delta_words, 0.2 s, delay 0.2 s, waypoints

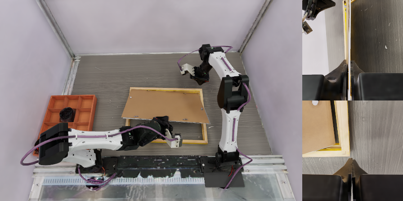R 259 884 617, -25 97 2, 6 -1 100, 0. L 54 789 351, 73 41 55, -6 83 -55, 7. Camera 954, -2 87 50, 100 2 0

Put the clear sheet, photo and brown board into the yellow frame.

R right 3 down 8 away 2 tipnear 1 ccw 1 L left 6 up 33 near 14 tipaway 1 cw 2 tipright 3 close 6
